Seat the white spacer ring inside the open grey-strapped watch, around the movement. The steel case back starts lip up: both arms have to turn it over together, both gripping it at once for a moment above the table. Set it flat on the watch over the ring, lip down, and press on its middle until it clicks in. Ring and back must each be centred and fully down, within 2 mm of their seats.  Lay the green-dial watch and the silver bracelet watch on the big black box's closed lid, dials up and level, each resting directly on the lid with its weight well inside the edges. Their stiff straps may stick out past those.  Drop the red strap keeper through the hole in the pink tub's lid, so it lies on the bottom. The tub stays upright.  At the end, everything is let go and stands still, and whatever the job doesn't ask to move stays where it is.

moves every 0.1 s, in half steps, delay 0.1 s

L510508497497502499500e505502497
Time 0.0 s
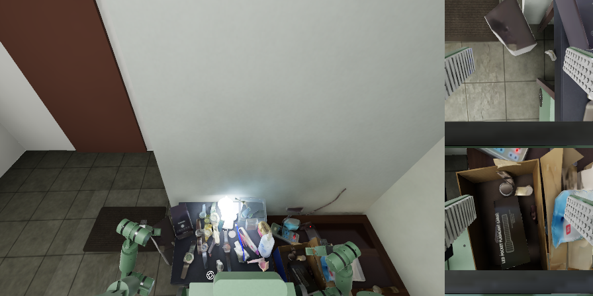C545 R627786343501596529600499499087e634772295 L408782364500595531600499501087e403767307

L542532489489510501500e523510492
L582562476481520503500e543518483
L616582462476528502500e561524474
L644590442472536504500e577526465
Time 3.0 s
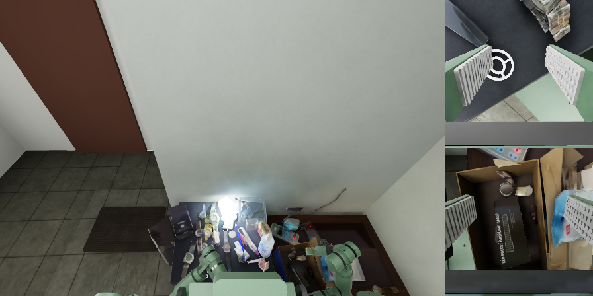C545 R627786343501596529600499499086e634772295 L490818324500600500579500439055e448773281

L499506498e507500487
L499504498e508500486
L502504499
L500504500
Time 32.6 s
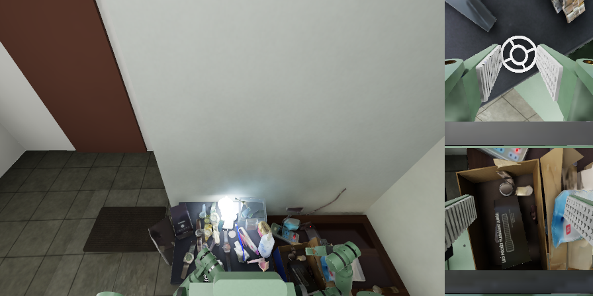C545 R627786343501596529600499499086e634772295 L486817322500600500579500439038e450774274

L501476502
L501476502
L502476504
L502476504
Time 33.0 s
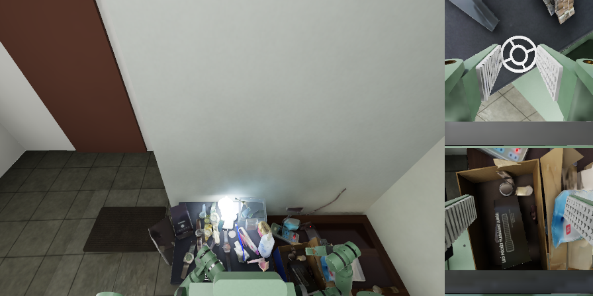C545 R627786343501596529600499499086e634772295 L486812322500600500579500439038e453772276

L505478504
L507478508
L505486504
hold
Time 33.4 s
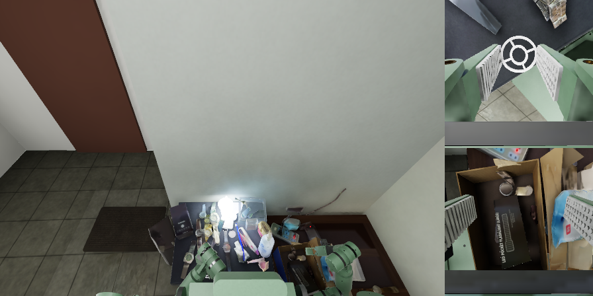C545 R627786343501596529600499499086e634772295 L487807323500600500579500439038e455770279

hold
hold
L505502509e499498507
L521504530503496501500e503492526
L541506555505488502500e505484547
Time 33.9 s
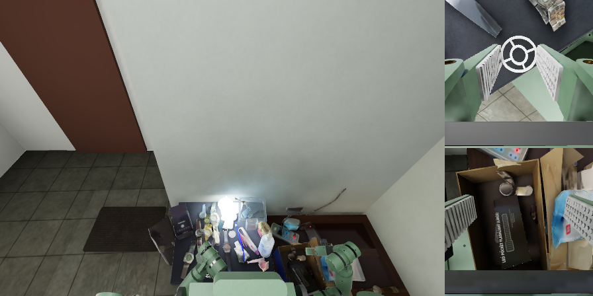C545 R627786343501596529600499499086e634772295 L488808325500600500580500440038e456769281

L554510571505484502500e508474564
L557510576503480501500e507468571
L559510575500476500500e509460575
L555510568500476500500e509456570
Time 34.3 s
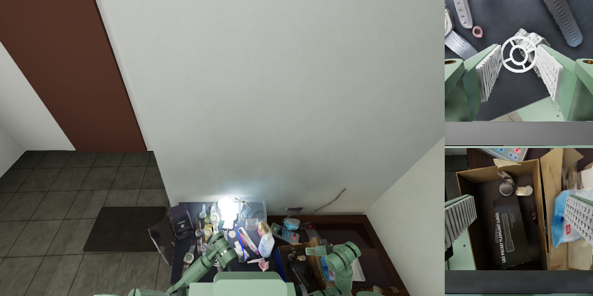C545 R627786343501596529600499499086e634772295 L500810340499600502587502451038e457764294

L545508553497478499500e506460558
L533504539496480497500e506466545
L518500524497486499500e504478525
L505500509e503490510
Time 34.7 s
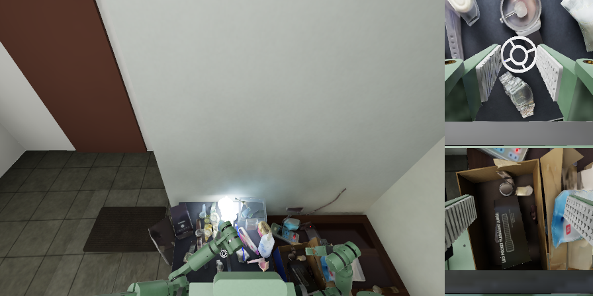C545 R627786343501596529600499499086e634772295 L509812350500600500594500466038e458756305

hold
hold
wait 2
L505502509
L508502519500498500500
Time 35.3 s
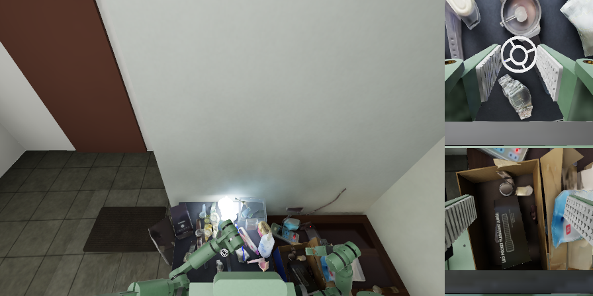C545 R627786343501596529600499499086e634772295 L510812351500600500595500467038e459755306

L506500515
L505500513e487490526
L506500515500498500500e482488530
L502500517
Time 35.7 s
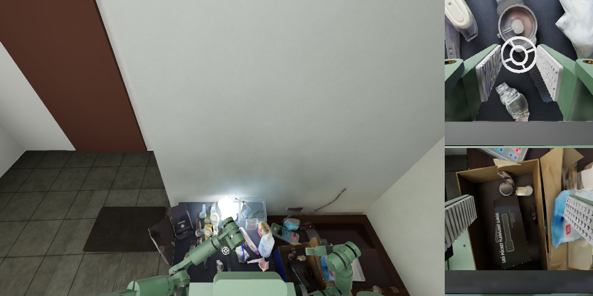C545 R627786343501596529600499499086e634772295 L511812354500600499595500468038e458752310

L504502516
L505502513
L504502511e488490520
L504502511e487488523
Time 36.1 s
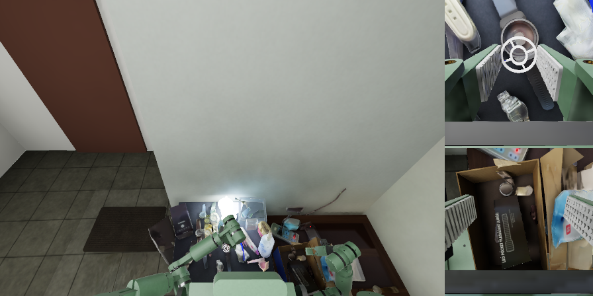C545 R627786343501596529600499499086e634772295 L512813357500600499595500469038e458750313

L501504511
L502506508
L501506506
L502504504
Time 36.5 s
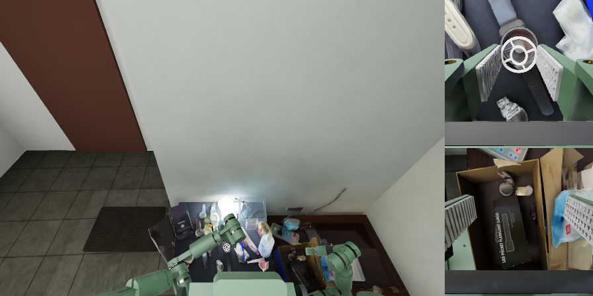C545 R627786343501596529600499499086e634772295 L513814359500600500595500469038e456748316

L502504504e491496512
L502504504e489494513
L498502505
L499504503
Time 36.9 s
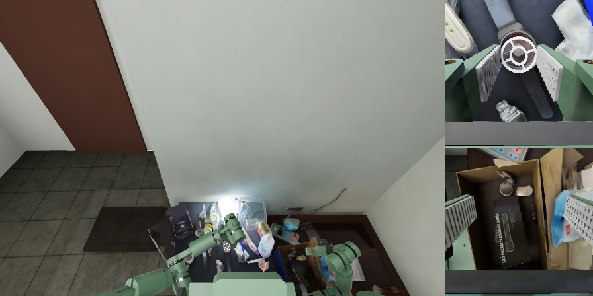C545 R627786343501596529600499499086e634772295 L513815359500600500595500469038e456747317

L500504500
L500504500
L500506500
L500506500
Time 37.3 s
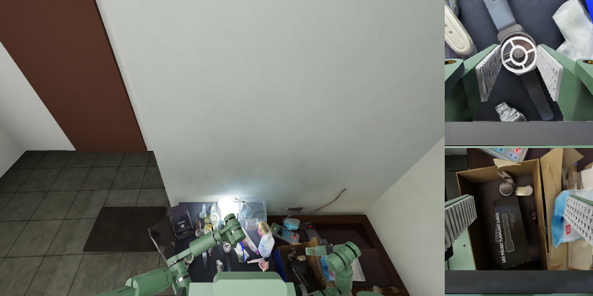C545 R627786343501596529600499499086e634772295 L514815360500600500595500469038e455747318

L500504500
L498504501
L498506501
L500506500
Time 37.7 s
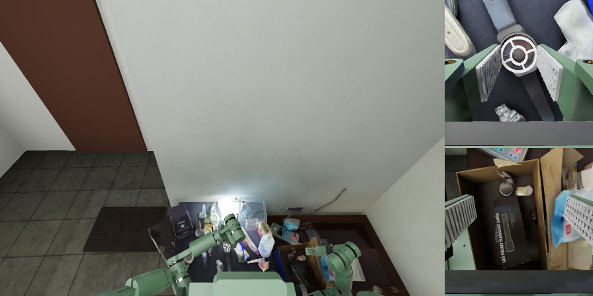C545 R627786343501596529600499499086e634772295 L514816360500600500595500469038e455747318

L500504500
L500504500e492500507
hold
hold
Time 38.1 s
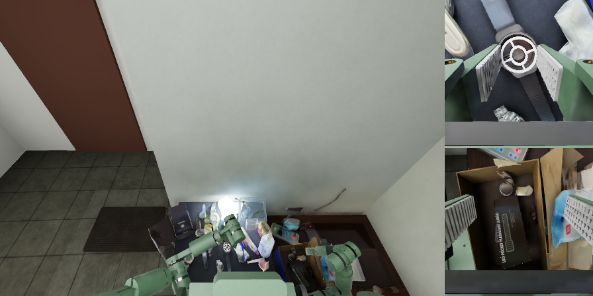C545 R627786343501596529600499499086e634772295 L514817360500600500595500469038e455747318

hold
hold
hold
hold
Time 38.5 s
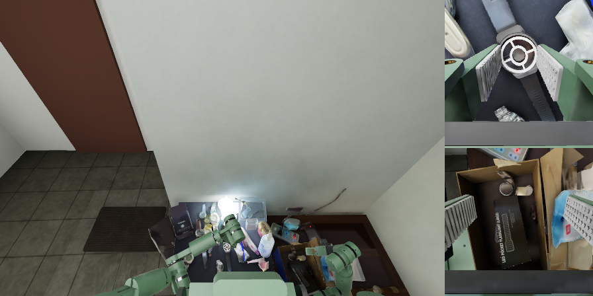C545 R627786343501596529600499499086e634772295 L514817360500600500595500469038e455747318

L500500500500498500514
L500500500500498500511
L500500500500500500507
hold
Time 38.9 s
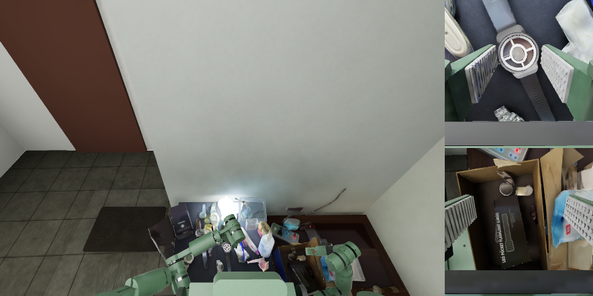C545 R627786343501596529600499499086e634772295 L514817360500600500595500470048e455747318

hold
hold
L500496500500500500523
L500494500500500500523
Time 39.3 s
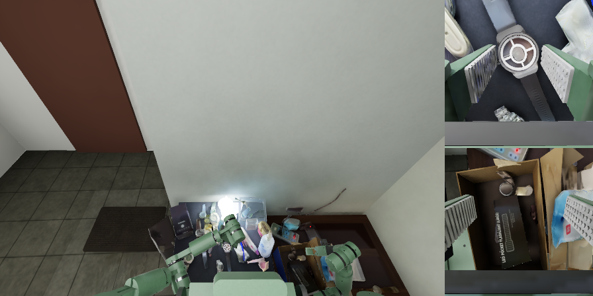C545 R627786343501596529600499499086e634772295 L513817360500600500595500469050e454747318

L500490500502500499517
L500484500
L500482500
L501478502
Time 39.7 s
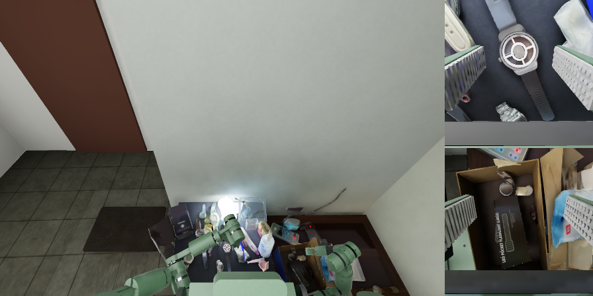C545 R627786343501596529600499499086e634772295 L513815360500600500595500469070e454747318

L501476502
L500476500
L502488499
hold
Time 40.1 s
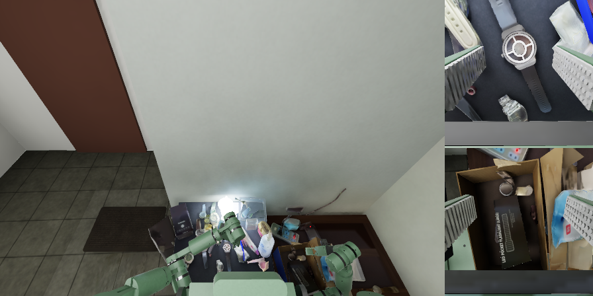C545 R627786343501596529600499499086e634772295 L513810360500600500595500469070e455746319

hold
hold
L493498499e496504500
L473492492499500498500e481520494
L450490484498498496500e466538487
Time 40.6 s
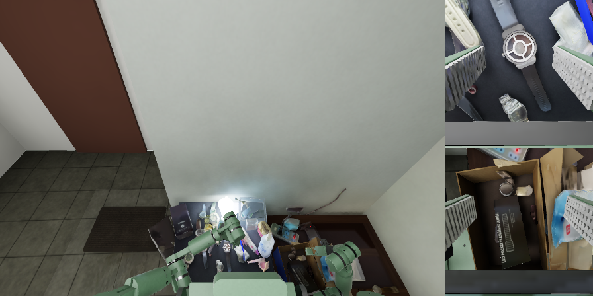C545 R627786343501596529600499499086e634772295 L512809359501600500595500469070e454747319

L434490479497498495500e455548481
L423488476e453550476
L430490476498498496500e458542477
L455494484e471528484
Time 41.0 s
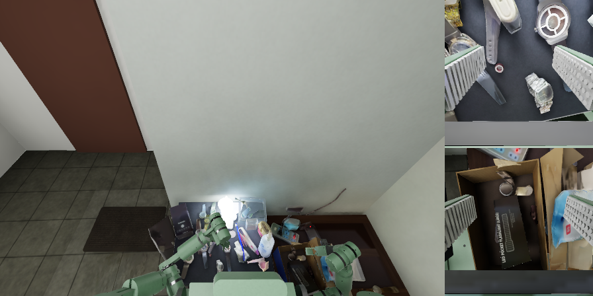C545 R627786343501596529600499499086e634772295 L498806355504600499595496471070e446756315

L483500493e489510492
hold
hold
hold
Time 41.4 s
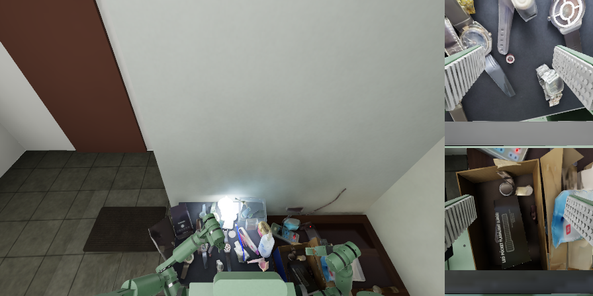C545 R627786343501596529600499499086e634772295 L494806353504600498596495471070e442759313

hold
L486504499500498500500e488508495
L448514492501494502500e463526486
L404522482501492502500e434542475
L377526471500492504500e413548465
L373522464501494506500e411542462
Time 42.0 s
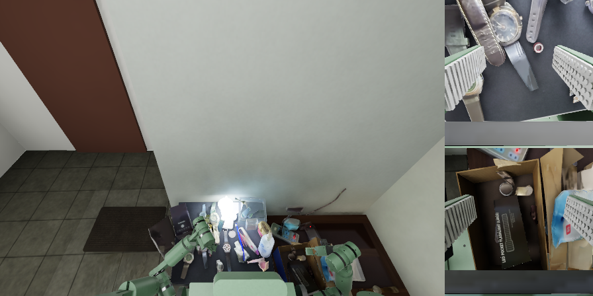C545 R627786343501596529600499499086e634772295 L479809351503600499597497475070e433765310

L391514466502494504500e423532462
L431508478e451518477
L475504491e482506492
L496500497
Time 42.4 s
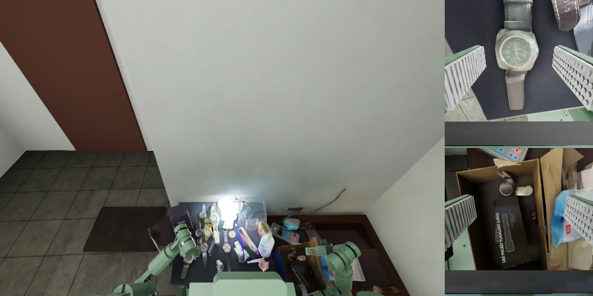C545 R627786343501596529600499499086e634772295 L460812345501600500598499478070e419771304

hold
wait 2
L498508501
L495518503
L496522502
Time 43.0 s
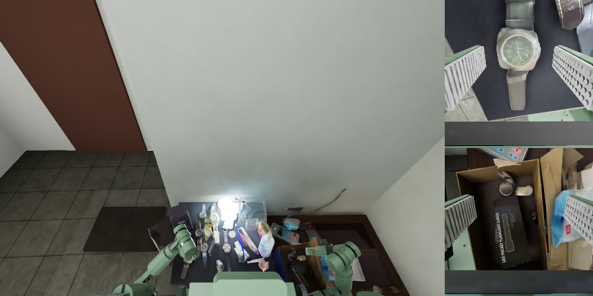C545 R627786343501596529600499499086e634772295 L459813345501600500598499478070e418771303

L498520501
L497518499
L499516498
L500512500
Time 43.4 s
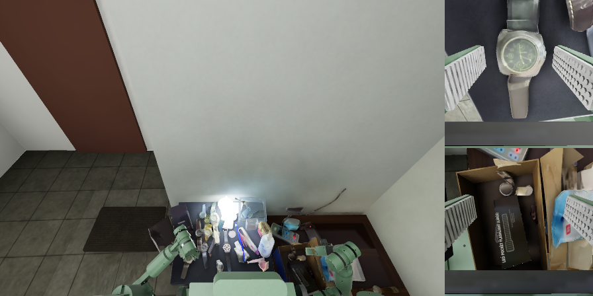C545 R627786343501596529600499499086e634772295 L459817345501600500598499478070e416772301

L500510500
L499508498
L499506498
L500504500
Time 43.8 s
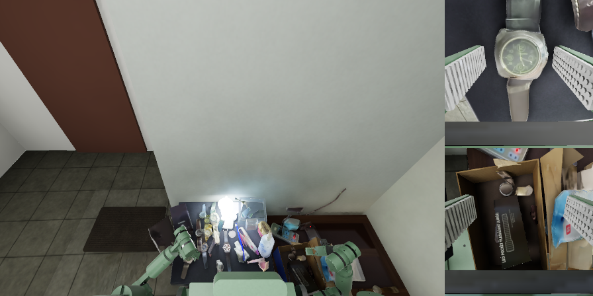C545 R627786343501596529600499499086e634772295 L459819345501600500598499478070e415772300

L500504500
L500502500501500502495
L500500500501500502495
L500500500500500500491
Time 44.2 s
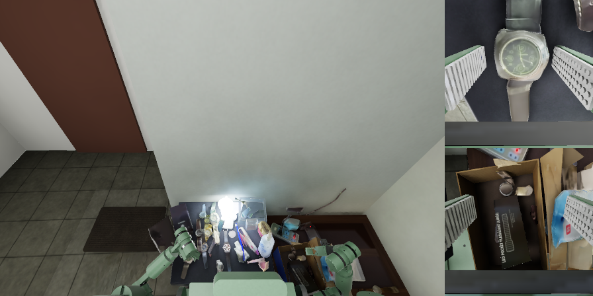C545 R627786343501596529600499499086e634772295 L459820345500600500598500478067e415772300

L500500500500500500491
L500500500500500500491
L500500500500500500491
L500500500500500500491
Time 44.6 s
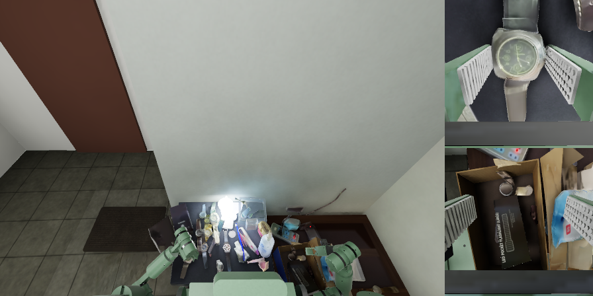C545 R627786343501596529600499499086e634772295 L459820345500600500598500478054e415772300

L500500500500500500495
L500500500500500500495
L499500498500500500495
L499500498500500500505
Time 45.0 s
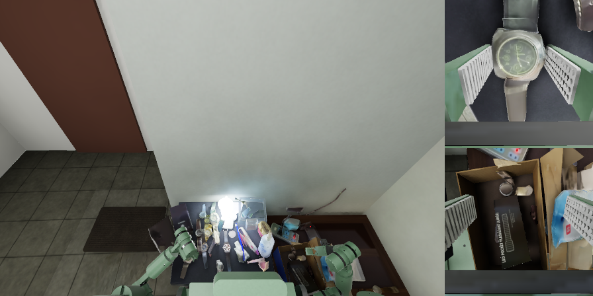C545 R627786343501596529600499499086e634772295 L459820345500600500598500478053e415773300

L498500496
L499498494
L498498488
L496498484
L496498484
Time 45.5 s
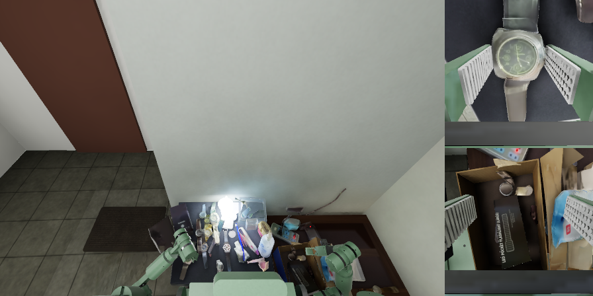C545 R627786343501596529600499499086e634772295 L458819343500600500598500478053e415773299

L498490488
L498484488
L499480494
L499476498
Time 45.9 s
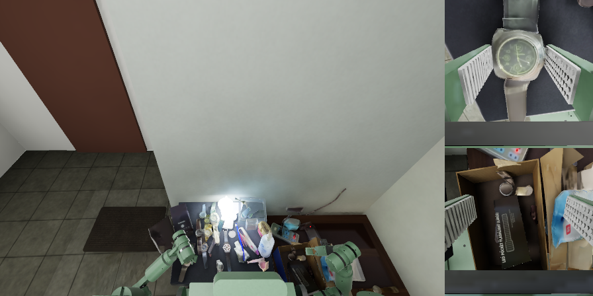C545 R627786343501596529600499499086e634772295 L458817340500600500598500478053e415773298

L500474500
L503476501
L503486501
hold
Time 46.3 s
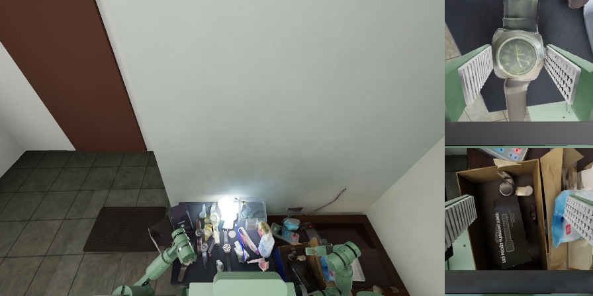C545 R627786343501596529600499499086e634772295 L458812340500600500598500478053e418772301

hold
hold
L494472510496508502500e512486526
L484404525489530504500e539450579
L481352531485546501500e557418608
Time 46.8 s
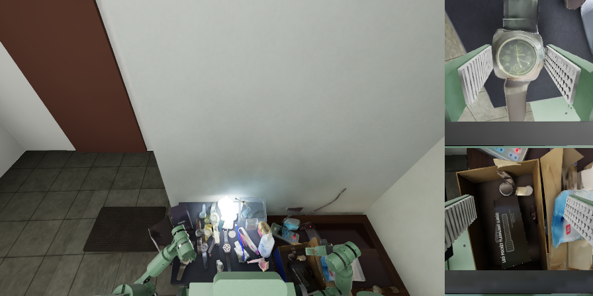C545 R627786343501596529600499499086e634772295 L456806341499600497596500472053e420770305

L487370526490540499500e549426585
L499444514499516498500e520468532
L500490504
hold
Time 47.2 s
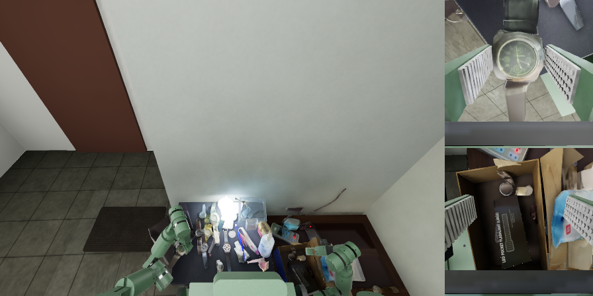C545 R627786343501596529600499499086e634772295 L454786345497600491588498452053e428758319

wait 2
L503502505e499498503
L505504522500506500500e494490510
L507506542500512500500e486480521
L507510560499514503500e482472530
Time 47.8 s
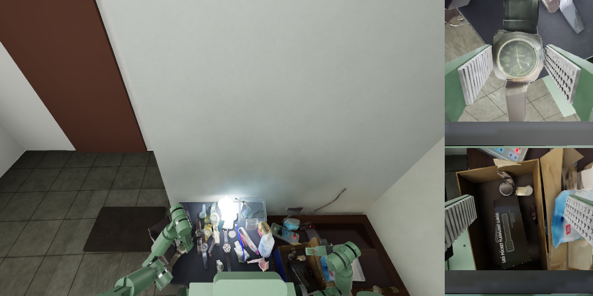C545 R627786343501596529600499499086e634772295 L455787349497600491586498449053e426757321

L504512578501516502500e479462537
L498514592502516499500e474456539
L489514602502514499500e473450542
L478512605502514499500e472444540
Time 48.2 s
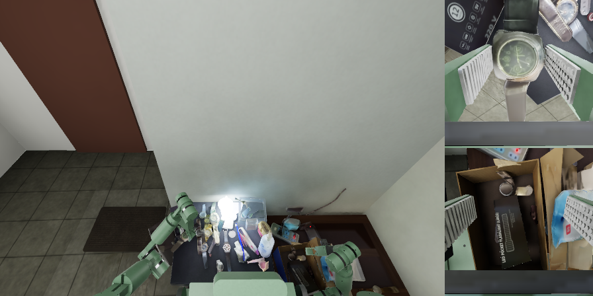C545 R627786343501596529600499499086e634772295 L456790367496600492579498439053e422748328

L469512610504514498500e471442539
L459508609505510497500e471442534
L454504600505508497500e472444529
L452500588507508496500e477450524
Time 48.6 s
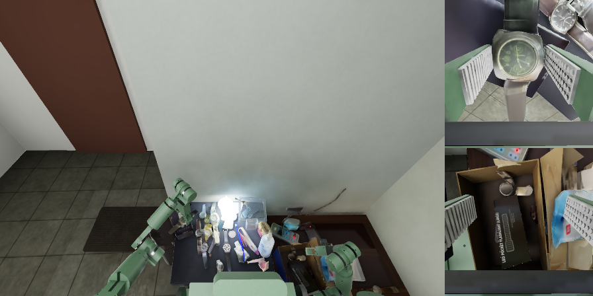C545 R627786343501596529600499499086e634772295 L449793390498600495573498431053e416736336

L455496572507506496500e479460516
L462496552504502498500e486468512
L478496530504500498500e492482507
L491498512e496494502
